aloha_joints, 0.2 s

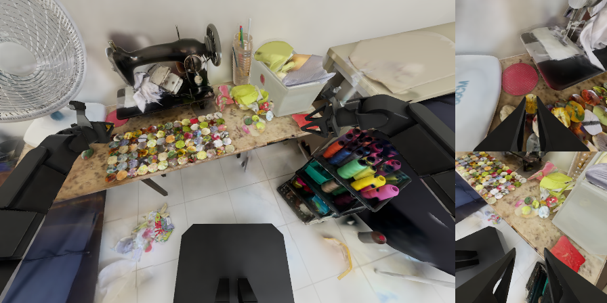R joints -24 46 24 -86 -54 47 48, 555 -241 100, 36 64 -69, 87 -49 0, 48. L joints 5 -45 -3 78 44 -9 -27, 594 471 49, 85 -5 -53, -5 -100 1, 16. Torso joints 66. Base. Camera 217 24 500, 50 0 -87, 0 -100 0
[0.092, -0.777, -0.050, 1.362, 0.776, -0.164, -0.468, 0.16, -0.419, 0.806, 0.425, -1.507, -0.941, 0.817, 0.840, 0.48, 0.066, 0.000, 0.000, 0.000]

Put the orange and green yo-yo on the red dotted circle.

[0.188, -0.764, -0.078, 1.271, 0.760, -0.182, -0.462, 0.00, -0.419, 0.806, 0.425, -1.507, -0.941, 0.817, 0.840, 0.49, 0.066, 0.000, 0.000, 0.000]
